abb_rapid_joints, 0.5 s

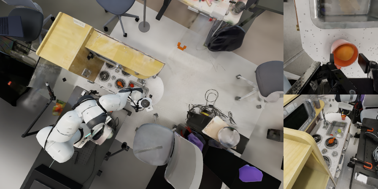R joints -15 65 -21 -90 48 157 21, 557 -403 56, 15 -6 -99, 99 6 15, 52. Camera 492 -351 1275, 7 4 -100, 49 -87 0
MoveAbsJ [-15.3,64.8,-20.6,-90.3,47.7,156.8,21.1], vmax, fine, tool0;
g_MoveTo 52.3;

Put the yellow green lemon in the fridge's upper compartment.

MoveAbsJ [-15.3,63.2,-20.9,-91.4,47.6,156.2,21.0], vmax, fine, tool0;
g_MoveTo 52.6;
